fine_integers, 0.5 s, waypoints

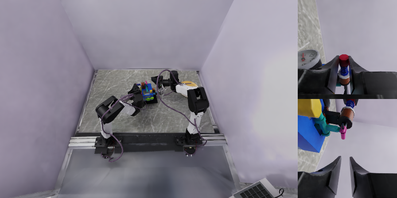R 454 -36 198, 13 98 -15, -4 16 99, 21. L 398 112 186, 88 47 1, 0 -2 100, 22. Camera -196 22 937, 53 -3 -85, -2 -100 2
45414,-3579,19829,728,22939,19584,2075,39751,11212,18588,9499,15407,15786,2172

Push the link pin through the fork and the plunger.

45414,-3579,19829,728,22939,19584,2017,39642,11994,18683,9732,15260,15812,0
